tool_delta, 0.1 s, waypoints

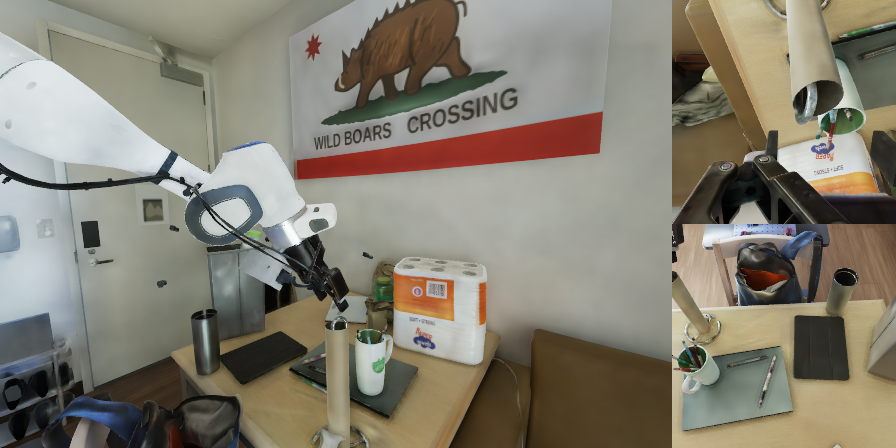R -12 221 540, 38 88 30, -61 0 79, 70. Camera 568, 0 11 99, 100 2 0

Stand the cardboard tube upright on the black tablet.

R514500555500500500501
